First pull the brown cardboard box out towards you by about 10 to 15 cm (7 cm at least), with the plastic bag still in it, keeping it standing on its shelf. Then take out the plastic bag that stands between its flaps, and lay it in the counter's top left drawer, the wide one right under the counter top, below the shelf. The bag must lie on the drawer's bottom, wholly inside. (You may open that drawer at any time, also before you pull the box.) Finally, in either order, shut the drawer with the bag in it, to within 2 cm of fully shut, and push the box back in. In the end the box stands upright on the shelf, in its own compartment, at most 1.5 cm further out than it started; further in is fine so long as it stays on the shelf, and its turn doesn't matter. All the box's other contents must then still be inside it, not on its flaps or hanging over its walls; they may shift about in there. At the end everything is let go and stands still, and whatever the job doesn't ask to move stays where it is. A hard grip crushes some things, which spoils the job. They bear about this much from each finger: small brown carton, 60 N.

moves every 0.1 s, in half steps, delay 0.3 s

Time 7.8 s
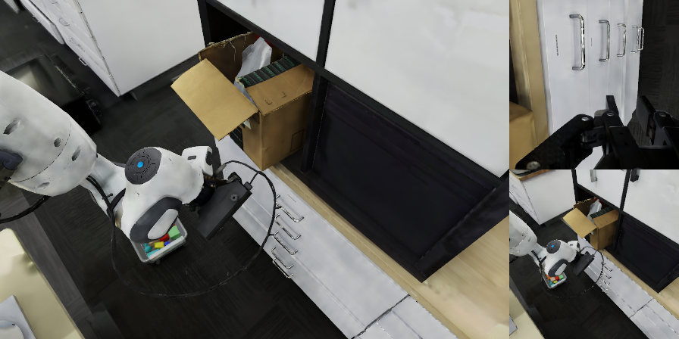C555 R484694365540587528432548445026e403556310

R573556544507496486500
R563548538505498487500
R557544537506498489500
R552536534506500489500
R550530534506500489500
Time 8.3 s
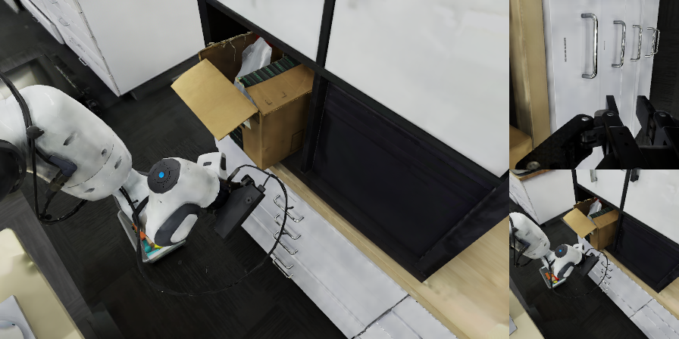C555 R493706371544585531436553445026e412569316

R545524531504500491500
R540520526504502491500
R536514523504502491500
R533510522505502493500
R531510520505502493500
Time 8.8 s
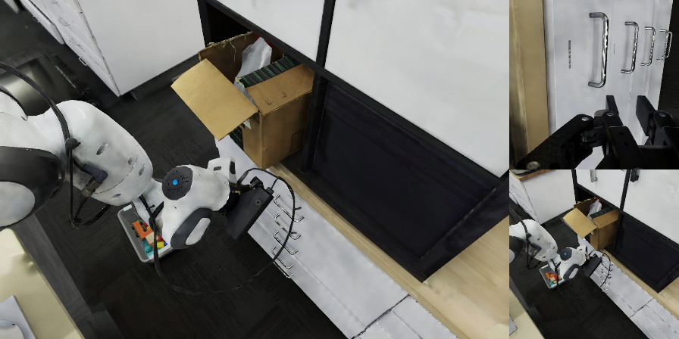C555 R498712375546583532438556444026e416578319

R530508518505502493500
R530508518505504493500
R526504515505504493500
R523500513505504495500
R519496510503502495500
